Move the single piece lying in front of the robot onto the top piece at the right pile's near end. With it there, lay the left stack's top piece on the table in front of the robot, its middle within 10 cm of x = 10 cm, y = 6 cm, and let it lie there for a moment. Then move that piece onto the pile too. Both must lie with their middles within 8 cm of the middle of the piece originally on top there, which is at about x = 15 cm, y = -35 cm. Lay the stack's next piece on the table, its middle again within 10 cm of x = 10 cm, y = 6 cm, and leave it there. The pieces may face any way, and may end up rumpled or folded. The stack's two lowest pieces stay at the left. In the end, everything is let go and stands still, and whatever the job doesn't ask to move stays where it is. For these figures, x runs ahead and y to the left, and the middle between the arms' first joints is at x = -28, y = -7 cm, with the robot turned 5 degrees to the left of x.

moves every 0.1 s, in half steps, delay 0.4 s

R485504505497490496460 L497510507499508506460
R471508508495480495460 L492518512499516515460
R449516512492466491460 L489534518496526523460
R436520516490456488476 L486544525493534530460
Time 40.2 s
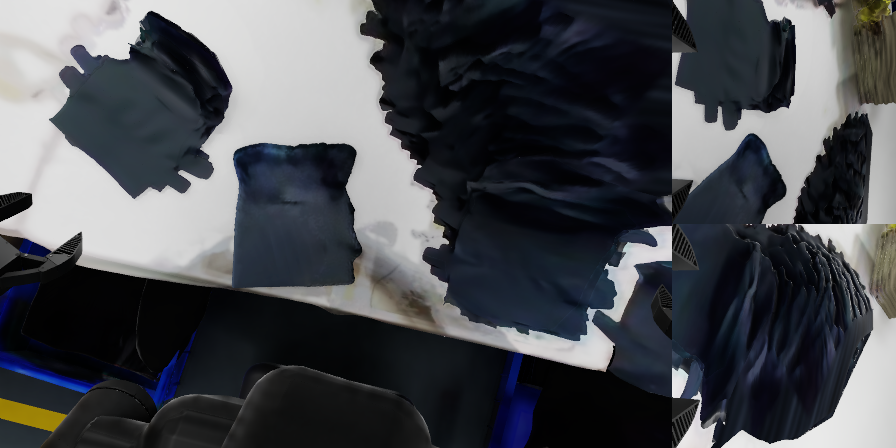C576 R630686280489560579599500514095e603695182 L409687303547558567582499443095e390678187

R428524518487450486492 L484552525492538532476
R426526518487448484500 L481554528492538534487
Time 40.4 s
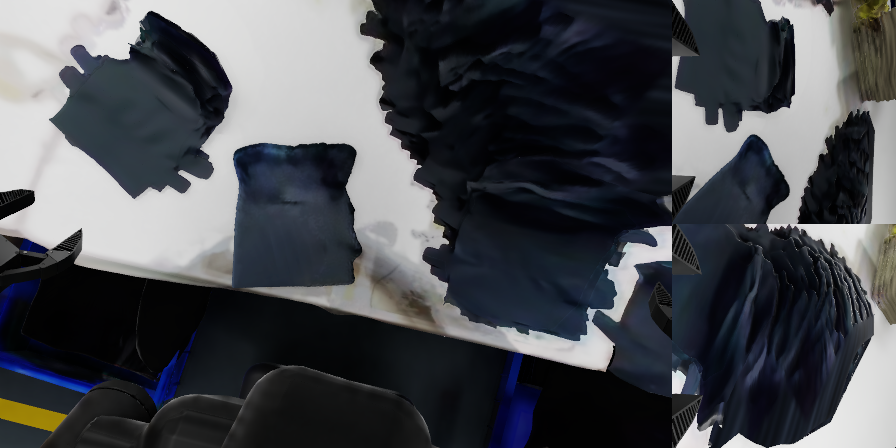C576 R626687281484561578598498521073e604695182 L408688304548560564579504438076e388676188

R426526518487448484500e545448502 L481556528492538534495
R424524519487448486500e553440510 L481554528493540536500
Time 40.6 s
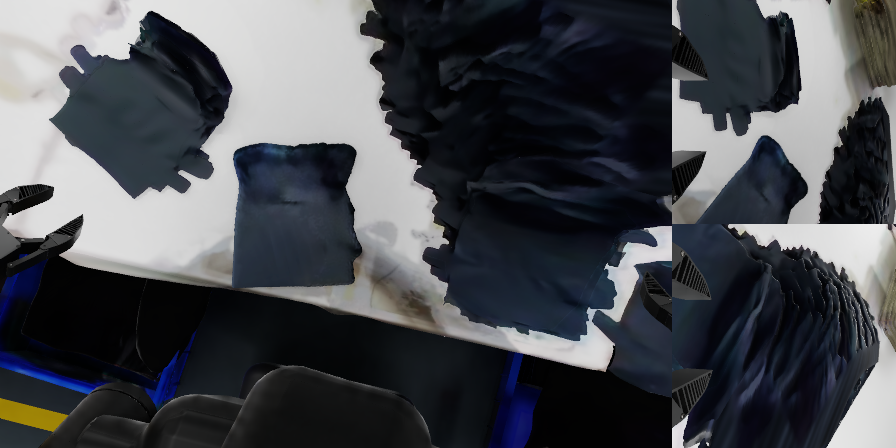C576 R620688283475564572593495537051e606693181 L406692307548566558569512429049e383671191

R428526518487448484500 L479554528493538536500
R428524518487448484500 L481552528492538534500
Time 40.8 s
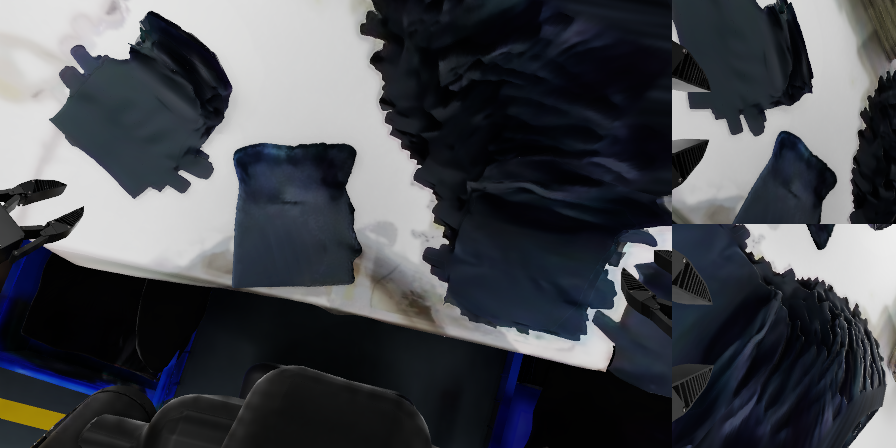C576 R612690285466569564583491554050e610689181 L404697310546573550557519420037e378665196

R426522518487448484500 L481552528492540534500
R426522520487448484500 L479552528495540536500
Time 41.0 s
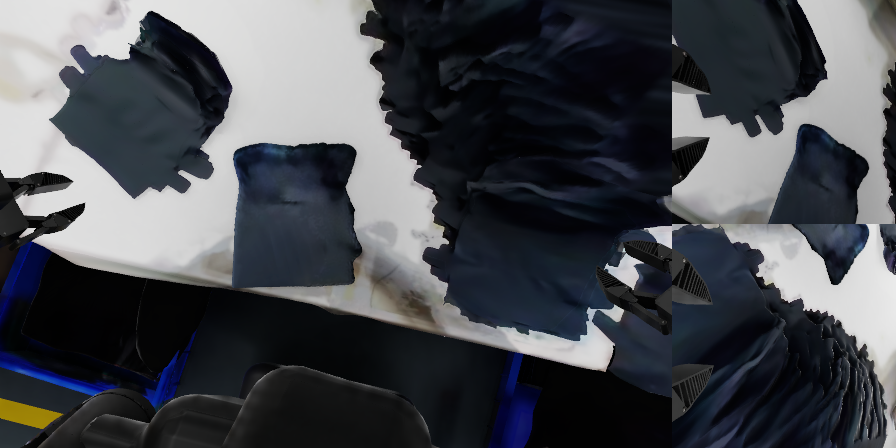C576 R604693287458574553571490570050e614683183 L402703313543580542541524412036e374660203

R428522520487448484500e542416573 L479552528495538536500
R430520519489448484500e525440589 L479552528492538534500
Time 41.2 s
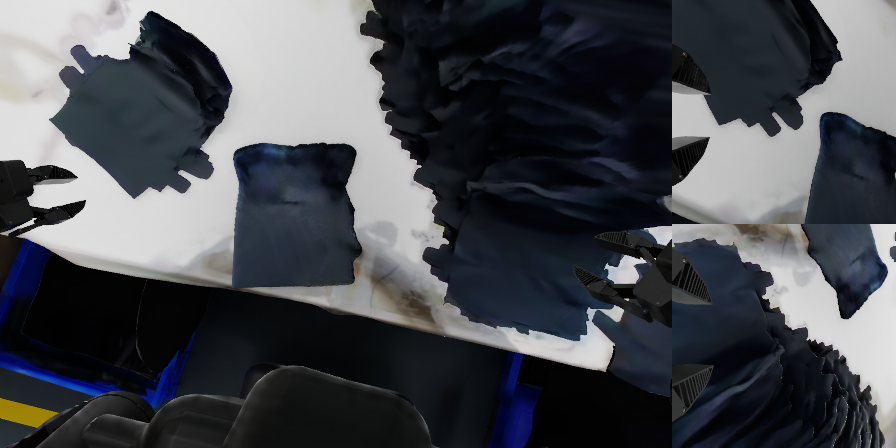C576 R596695289453578541555490583050e619677187 L400708317537586534525526407036e371656210

R432520519489448484500 L479552528493540536500
R427520522489448486500 L479552528493538536500
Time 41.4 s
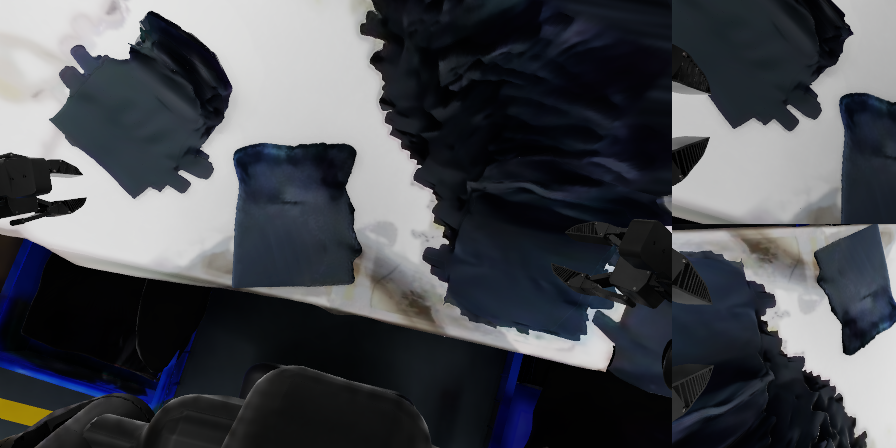C576 R587698291451583527537491592050e624670193 L398713320530591528507527404036e370653217

R421518525497448486500 L481552528492538534500
R423518525506448487500e474504586 L479550528495540536500
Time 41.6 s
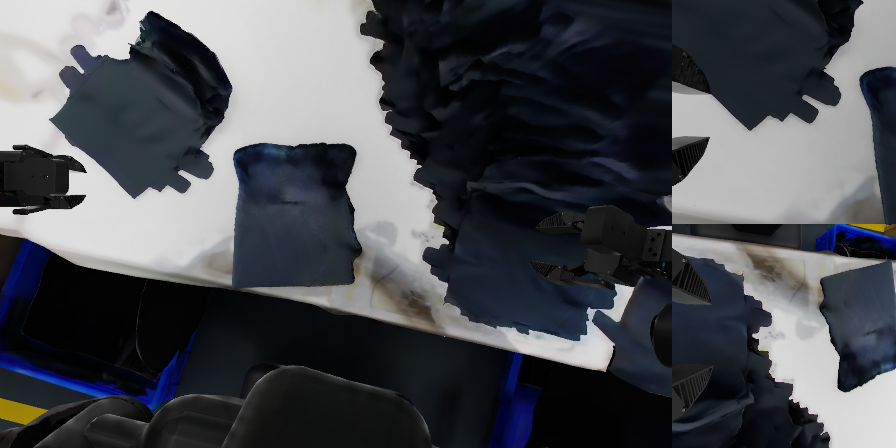C576 R580700293452587514518494598050e626665202 L396718323521595522489525404036e369650225

R425518524510450486500e477494574 L479550528495540536500
R427518524513450485500 L481552528494538534500
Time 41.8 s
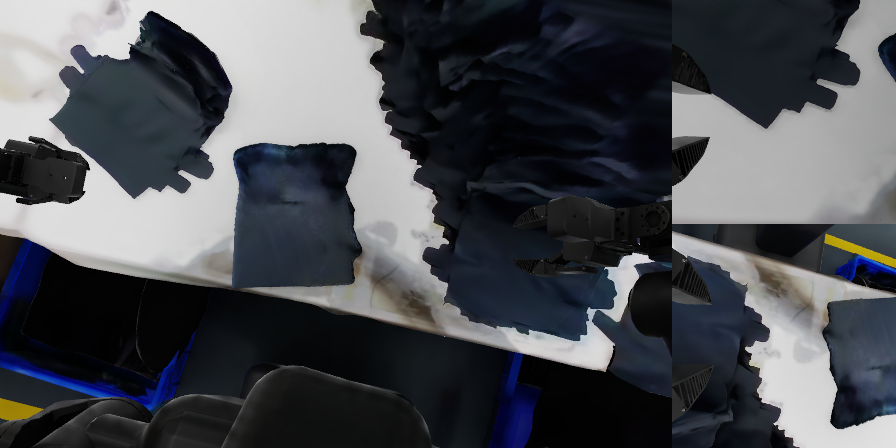C576 R573702294455590501499498600050e625667213 L393723327511598518472520406036e369648233

R425520522516450487500 L484544523495528525500
R427520522514450487500 L487538517495518517500
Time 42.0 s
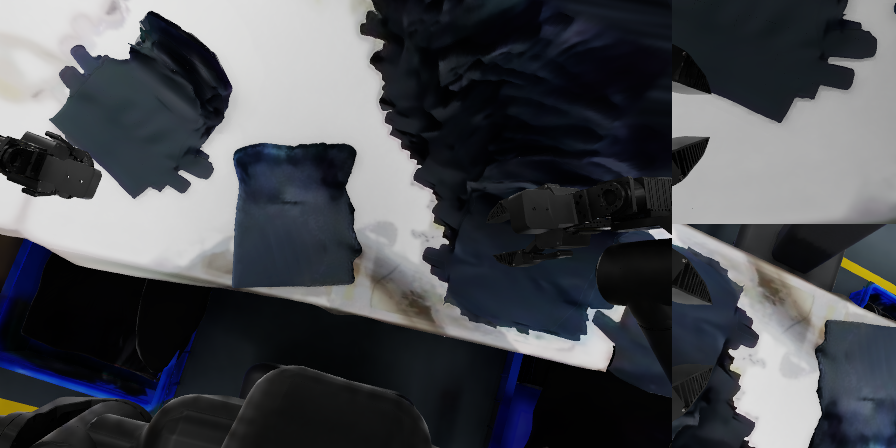C576 R564704297460592495479496598050e622668222 L391728330500599516456514411036e370647240

R426522520514450487500e466484568 L488526514498510509500
R427524522516450487500e466476566 L493520507
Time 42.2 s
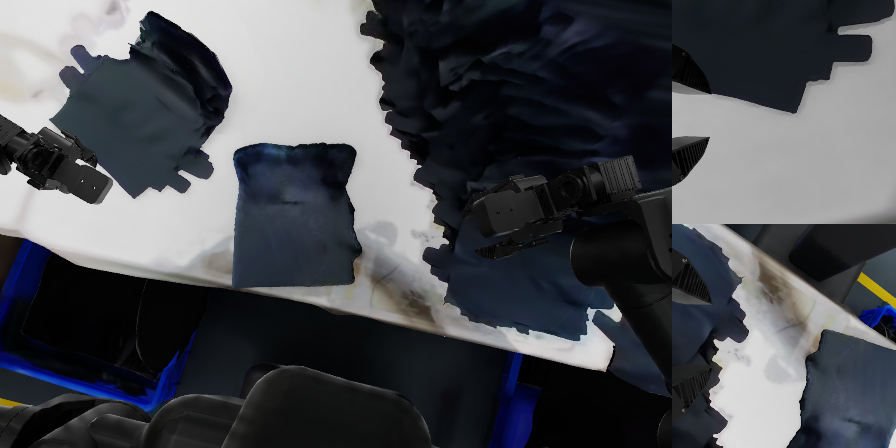C576 R557706299467594493461493592050e619669230 L389733334489598515442506418036e372646247

R435528523515450485500 L494510503
R431534521514452487500 L500504500
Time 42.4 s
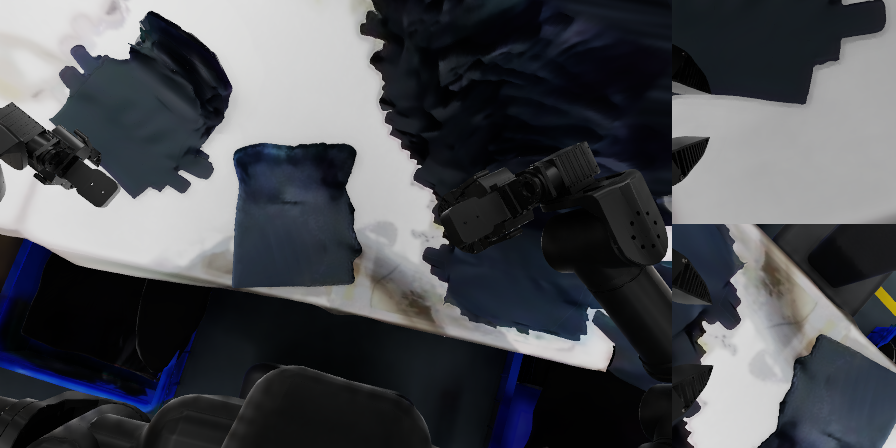C576 R549708302473596493445491583050e615670237 L387736336484598514437501422036e373645251

R435540521514452487500
R439544520513450485500e452472558
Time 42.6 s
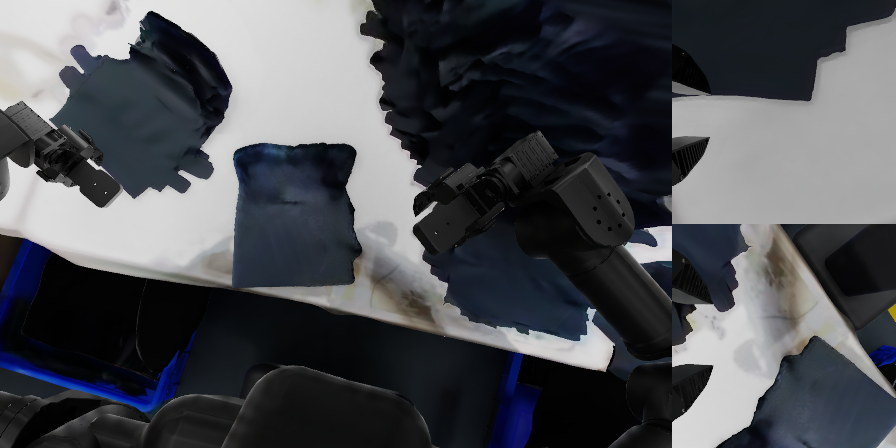C576 R542711304479598494430489570050e610669243 L387738337483598514436500423036e374645253

R445550519513452485500e453466554
R453554519517452484500
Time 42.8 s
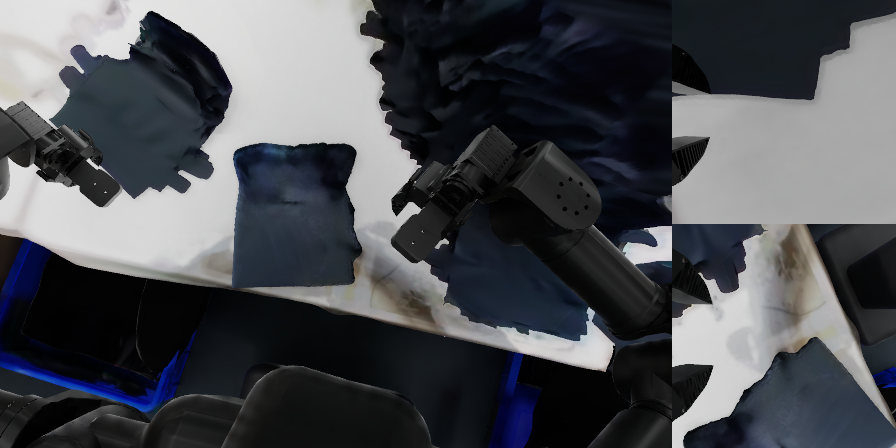C576 R534714306484599496418489556050e605668250 L386738337483598514436500423036e374645254

R456564514515450485500
R458566512513450485500
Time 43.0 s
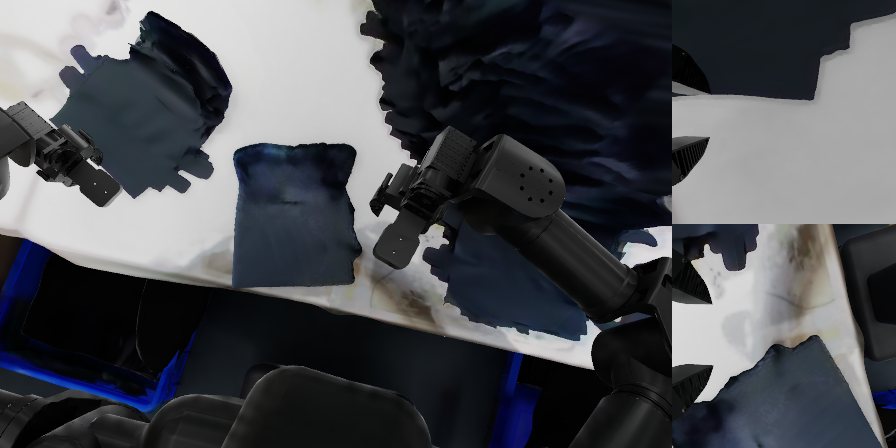C576 R527719308489599499408490539050e600667255 L386738337483598514436500423036e374645254

R467558510508470490500
R477550506501490496500e468502514
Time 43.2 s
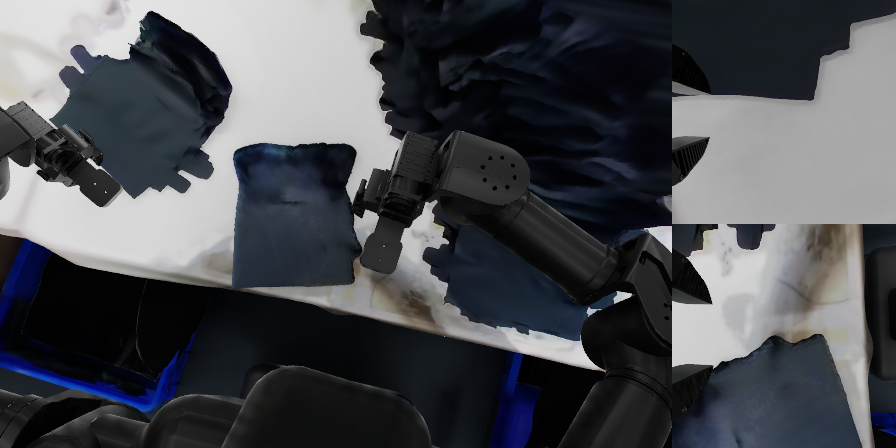C576 R522725310494600504402493521050e594665260 L386738337483598514436500423036e374645254

R486536503e481502508
R493524503
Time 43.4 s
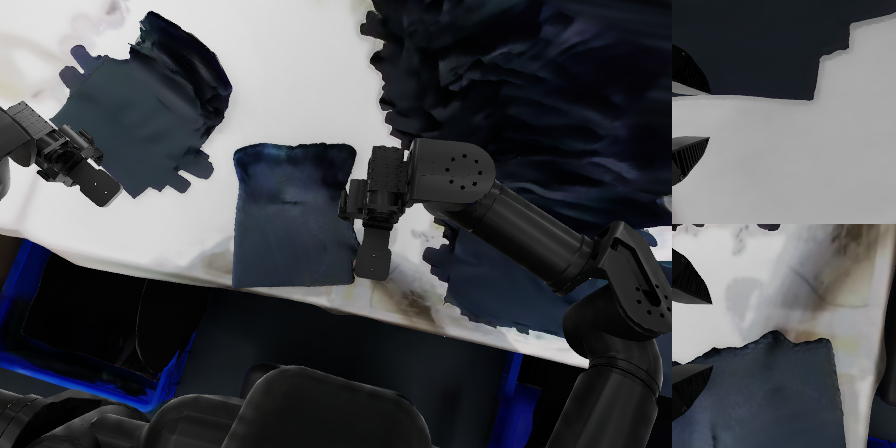C576 R517732312498600509400498501050e589665263 L386739337483598514436500424036e374645254

R494512503
R498506498
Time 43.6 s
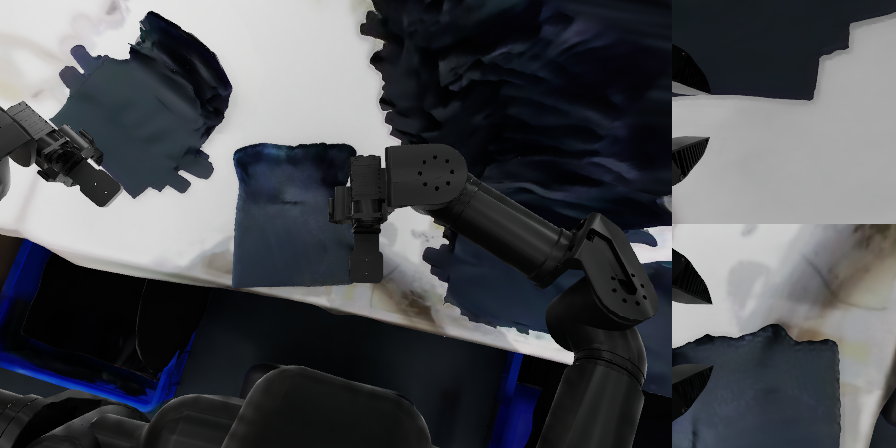C576 R514737312499600510400499497050e585666265 L386739337483598514436500424036e374645254

hold
hold
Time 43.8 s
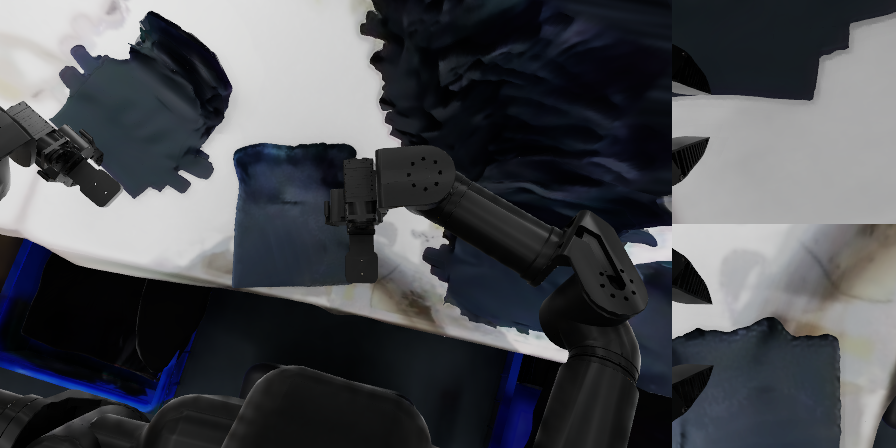C576 R514739313500599510400500497050e583666266 L386739337483598514436500424036e374645254

R506508499500502500500 L510508512502508502500
R512514498500506500500 L523514524502516502500
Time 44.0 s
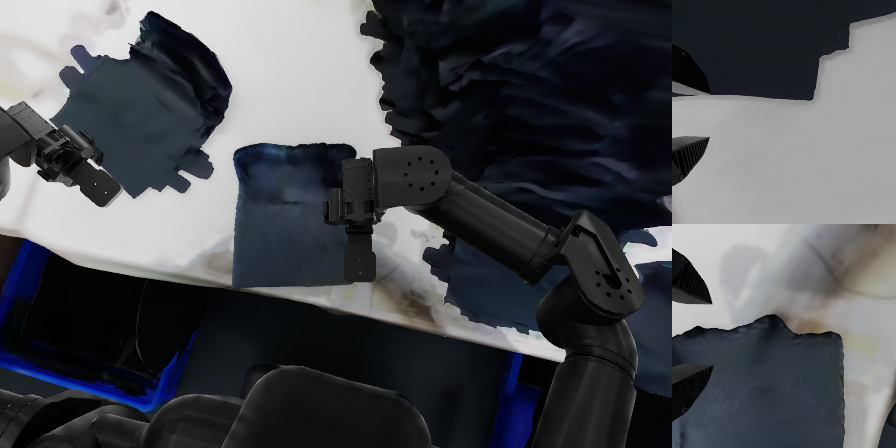C576 R513740313500599510400500497050e583666266 L386739337483598514436500424036e374645254

R510510498 L517510515500510500500
R504504499 L503502504
hold
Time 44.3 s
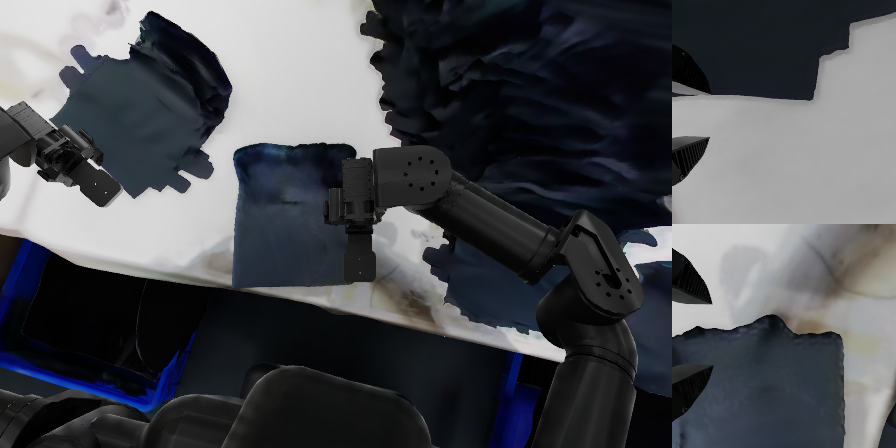C576 R513740313500599510400500497050e583667266 L387739338483597516434500425036e375645255

hold
hold
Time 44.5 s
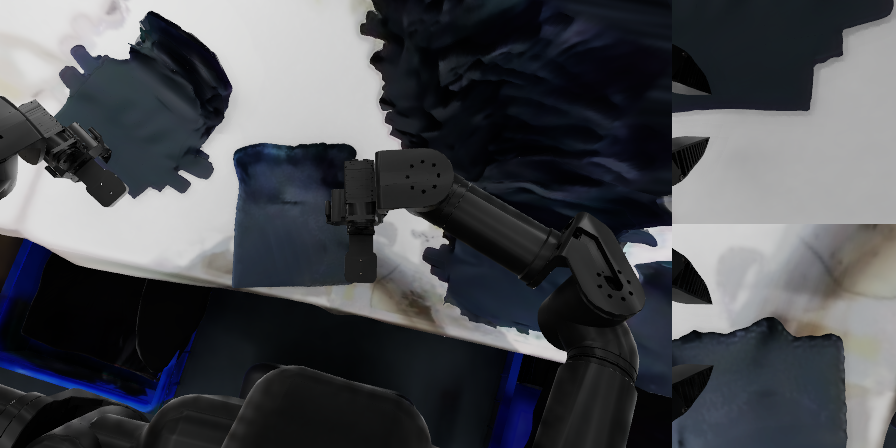C576 R515741313500600510400500500050e584667265 L390740340484597516430500428036e375645257

R502504500 L498502498
R502506500 L498506498
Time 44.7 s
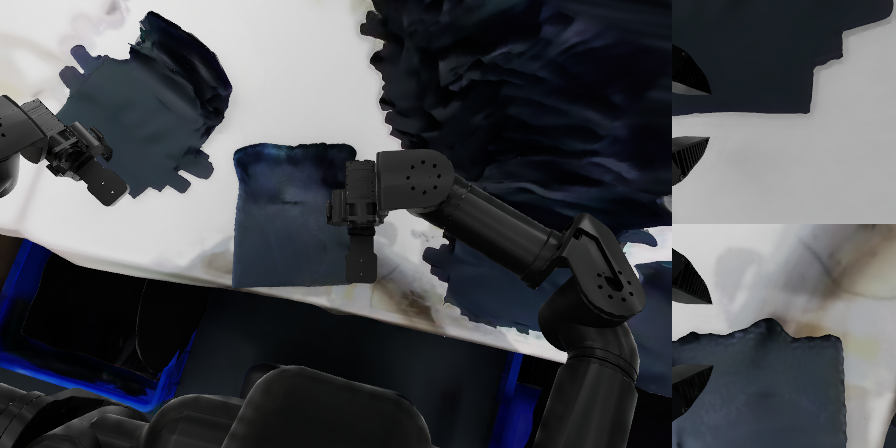C576 R515741313500600510400500500050e584667265 L390740340484597516430500428036e376645257

R502508500 L498508498
R504508499 L500508498498500500500
R502506500 L500504500
R502506500 L500504500
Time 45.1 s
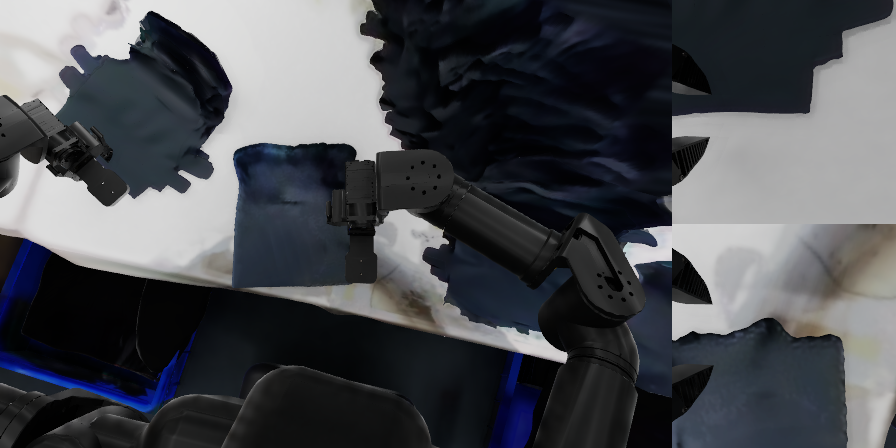C576 R515742313500599510400500499050e584667265 L389741340484597516430500428036e376645257

R502508500 L500506500
R502508498 L502508500
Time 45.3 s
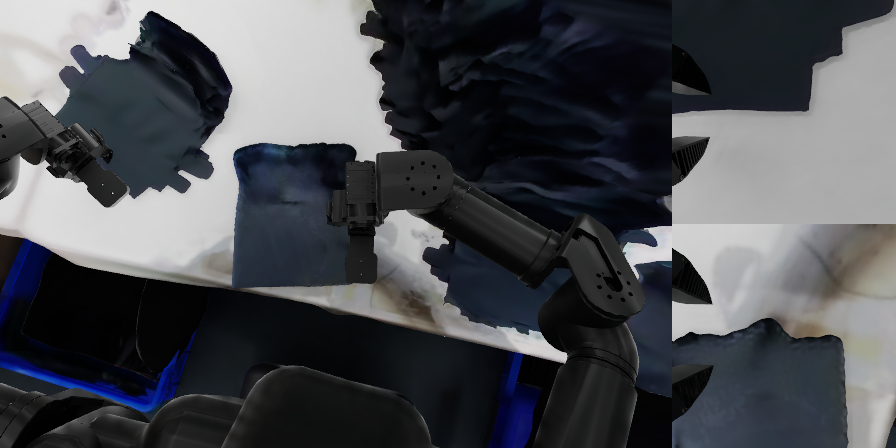C576 R515742313500599510400500500050e584668265 L389742339484597516431500428036e376645258

R502508498 L502508502
R500506500 L500506502
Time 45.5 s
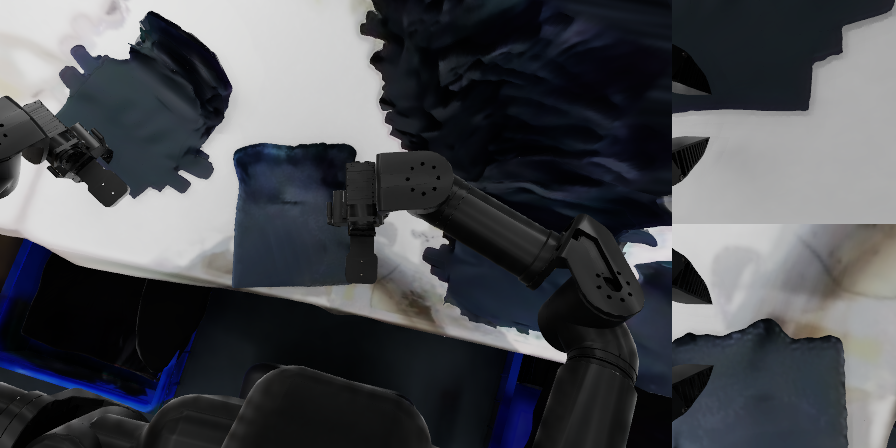C576 R515743313500599510400500500050e584668265 L389742339483597516431500428036e376645258

R500506500 L500504500
R500506498 L500506500
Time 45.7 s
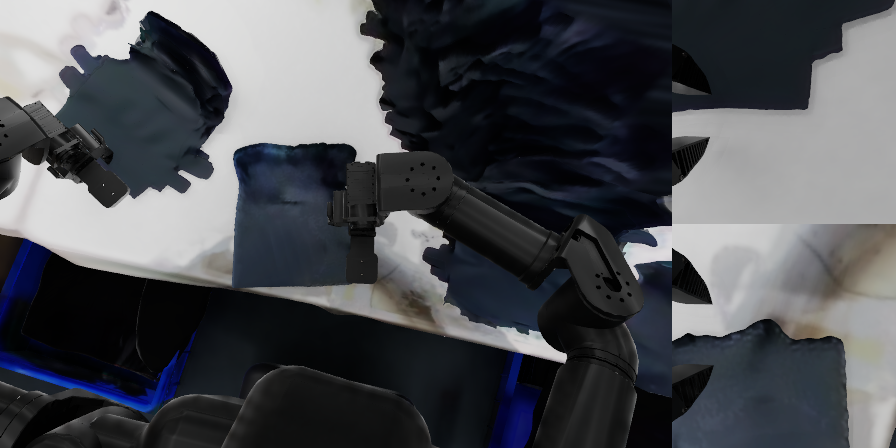C576 R515744313500599510400500500050e584668265 L389743339484597515430500428036e376645258

R500508498 L500508502
R500508498 L500508502
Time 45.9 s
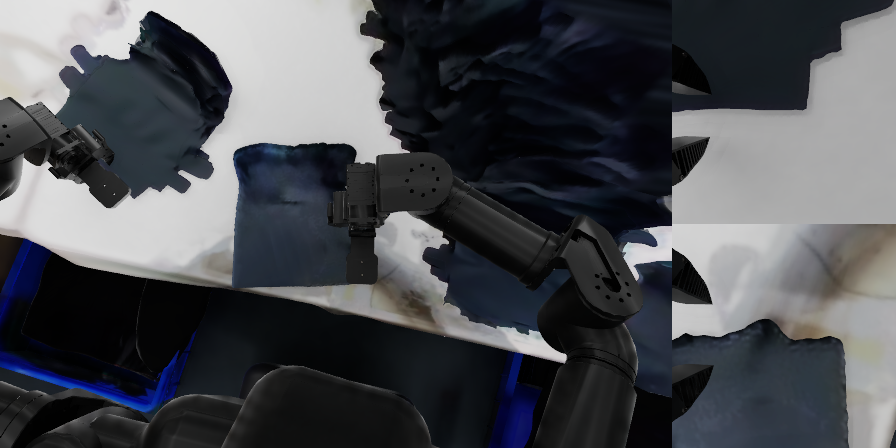C576 R515744313500599510400500500050e584668265 L389743339484597515430500428036e376645258

R500508498 L500506502
R498506498 L500506500
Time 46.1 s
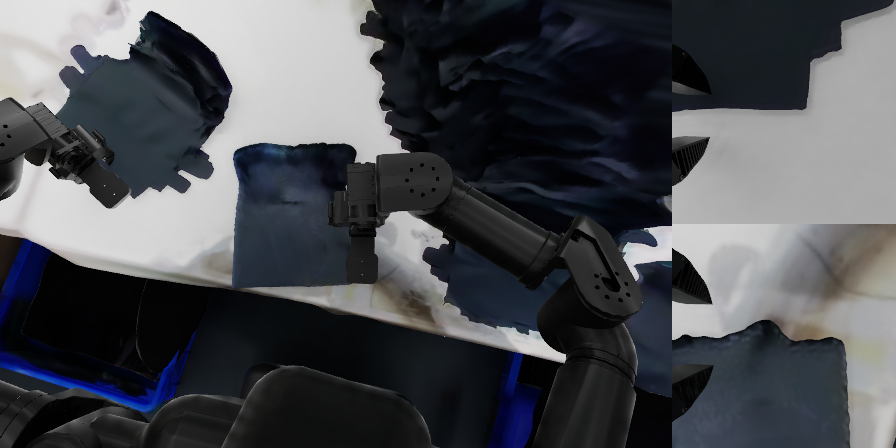C576 R515745313500599510400500500050e584669265 L389744339484597515431500428036e376645259

R498506498 L500508500
R498508498 L500508500
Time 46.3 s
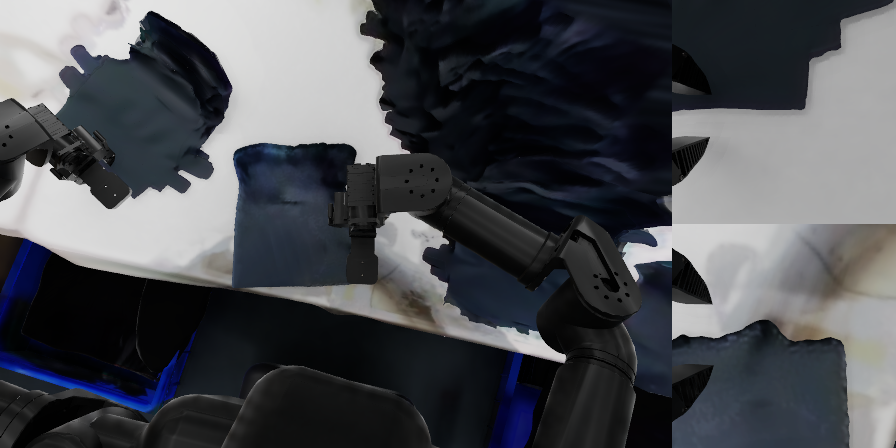C576 R515745313500599510400500500050e584669265 L389744339484597515430500428036e376645259

R500500500 L500500500
R500500500
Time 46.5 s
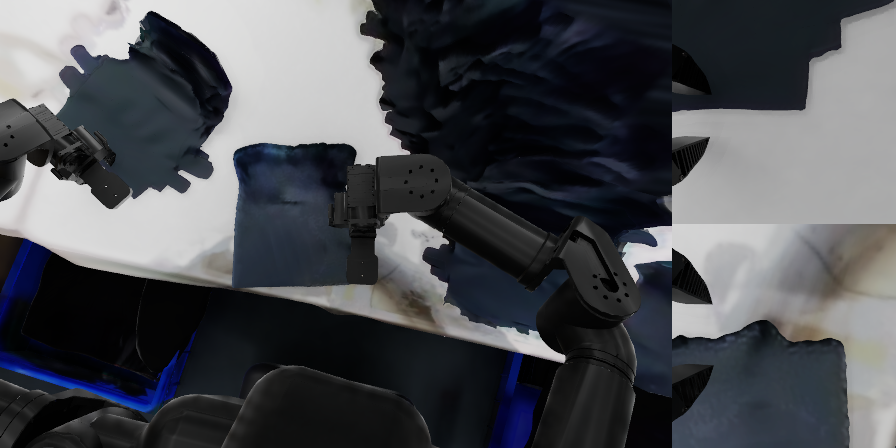C576 R515746313500599510400500500050e583669264 L389745339484597515431500428036e376645259

hold
L500498498
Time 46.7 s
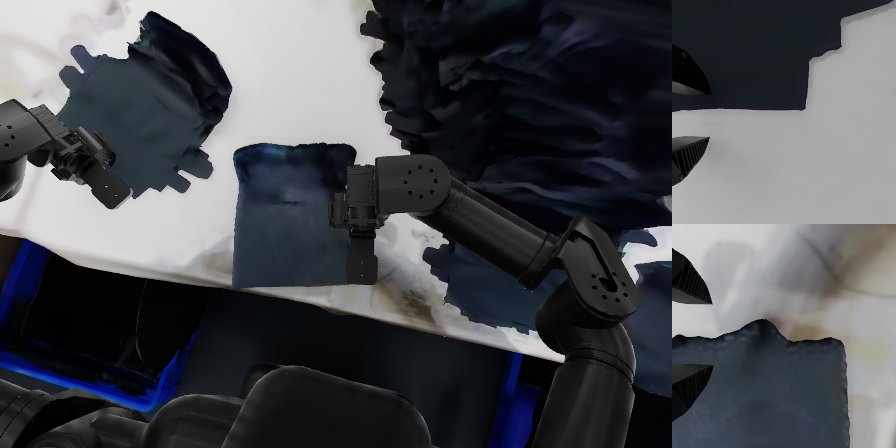C576 R515747313500599510400500500050e583669264 L389745340484597515431500428036e376645259

L500496498
L500496498
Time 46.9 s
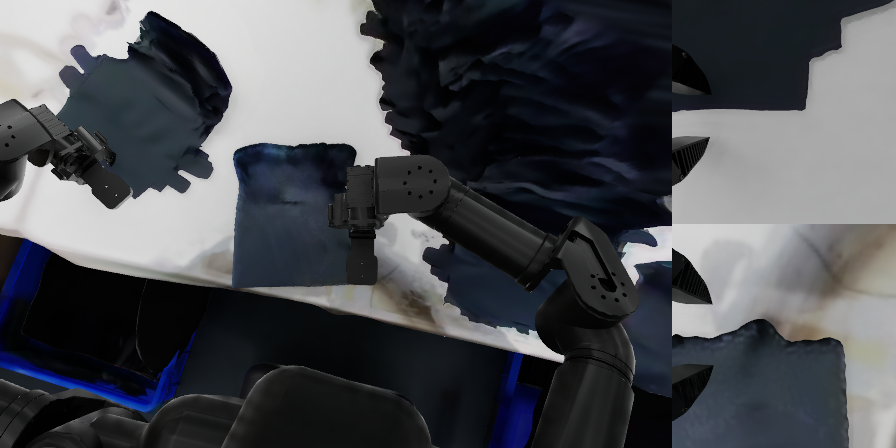C576 R515747313500600510400500500050e583669264 L389745340484597515431500428036e376645259

hold
hold
R500498500500500500460 L500496500500500500464
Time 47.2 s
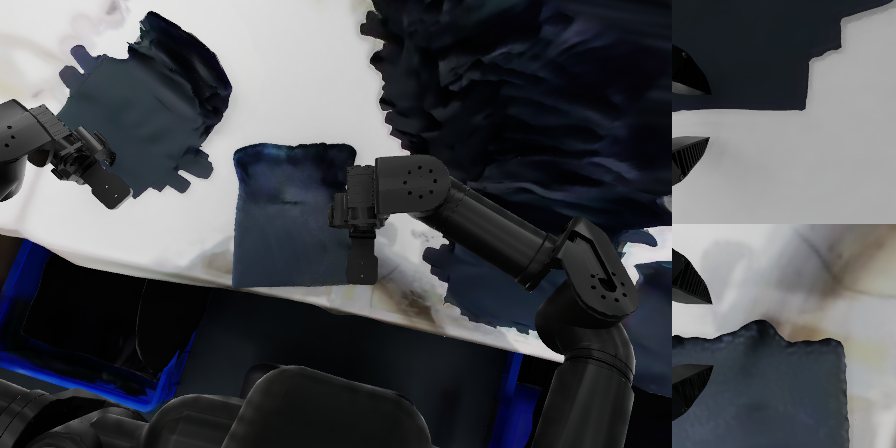C576 R515747313500600510400500500050e583669264 L389745339484597515431500428036e376645259

R500496500500500500460 L500494500500500500464
R500494502500500500460 L498494500500500500474
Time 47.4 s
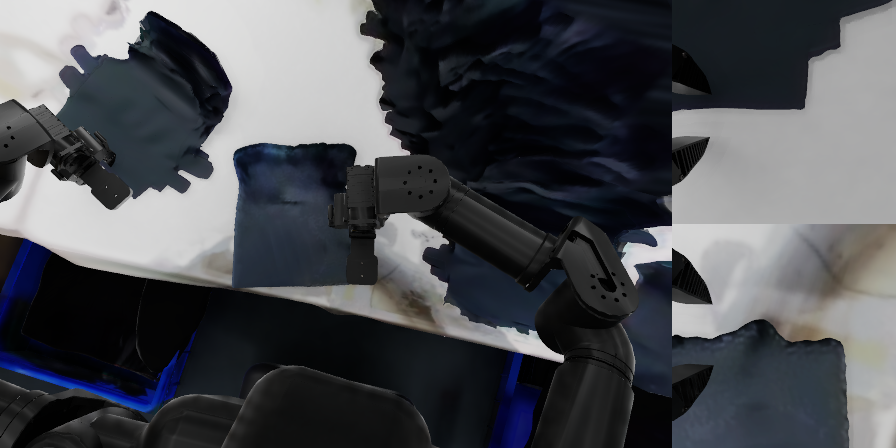C576 R515747313500600510400500500050e583669264 L389745339484597515431500428036e376645259

R504498499500500498477 L500496502500500500492
R502500500500500500491 L501496504500500500491
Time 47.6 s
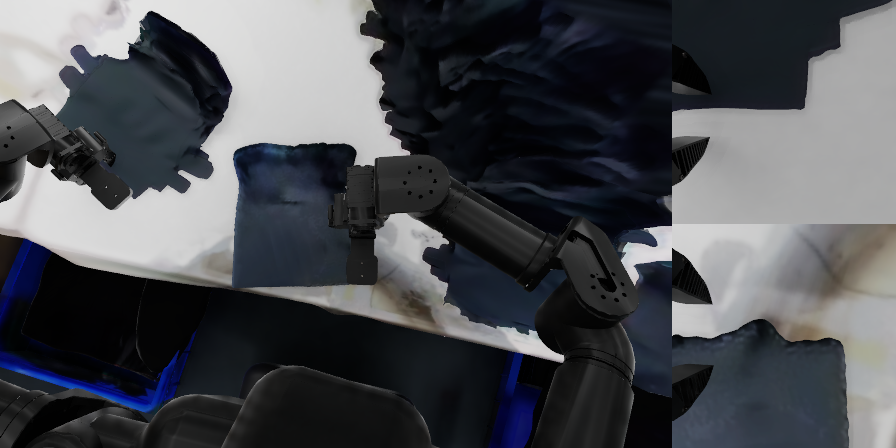C576 R515747313500600510400500500041e583669265 L389745339484597515430500428026e376645259

R502500500500500500491 L501496504502500500491
R502500500500500500491 L503496504
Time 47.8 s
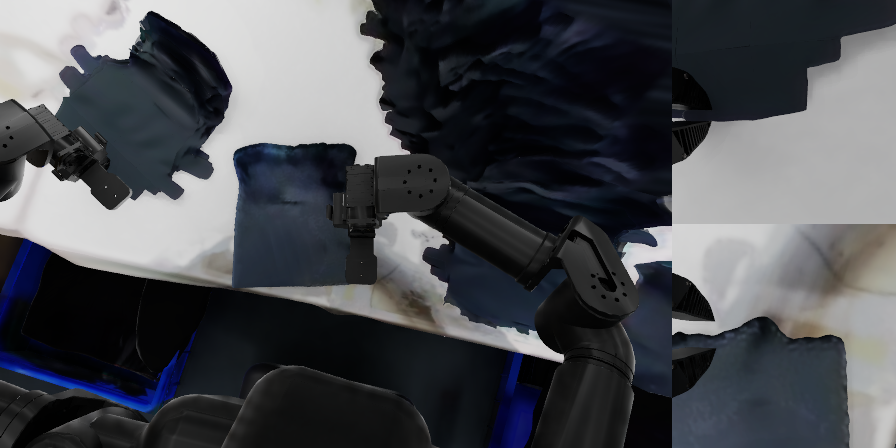C576 R515746313500599510400500499009e583669265 L389744339484597515430499428009e376645258

L501496504
L501498504
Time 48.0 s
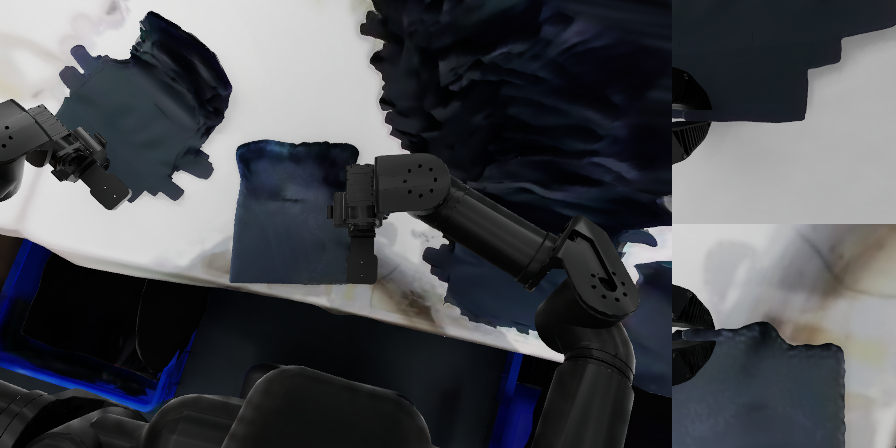C576 R515746313500600510400500500009e583669265 L389744339483597515430499428009e376645258

hold
hold
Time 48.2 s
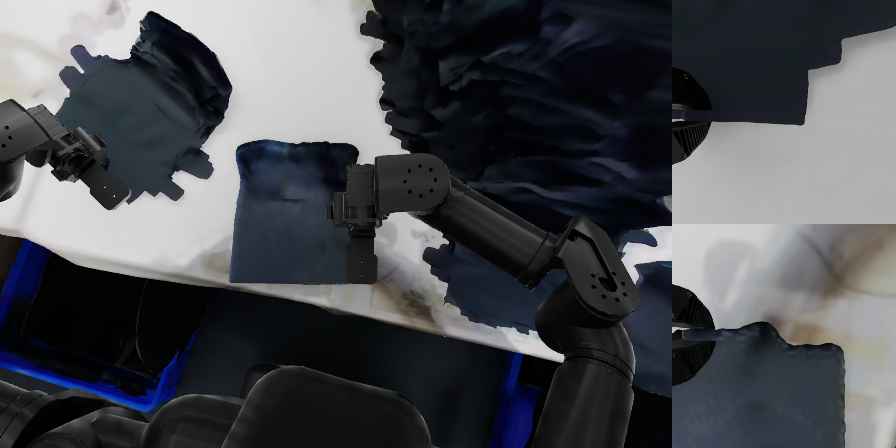C576 R515746313500599510400500499009e583669265 L389744339483597515430499428009e376645258

hold
R500480498
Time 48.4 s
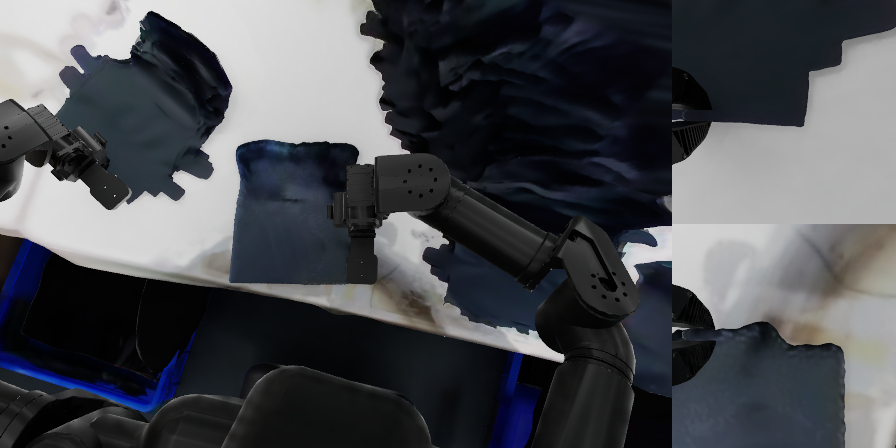C576 R515746313500599510400500499009e583669265 L389744339484597515430500428009e376645258

R500460498
R502430500502502502491
